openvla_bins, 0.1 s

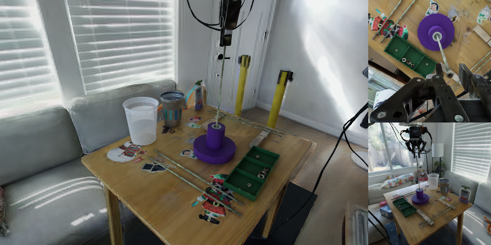R 104 -209 543, -1 88 47, -1 -47 88, 28. Camera 424, 2 -88 -48

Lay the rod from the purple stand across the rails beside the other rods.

131 125 130 124 119 134 81
